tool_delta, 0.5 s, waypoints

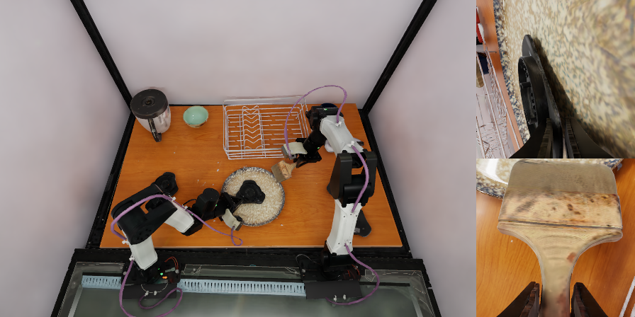R 213 859 526, -32 94 -12, -28 3 96, 18. L -15 941 404, 73 49 48, -41 87 -26, 7. Camera 967, -2 84 54, 100 2 0

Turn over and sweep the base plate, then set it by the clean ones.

R512499506502501497482 L500505500497500500498
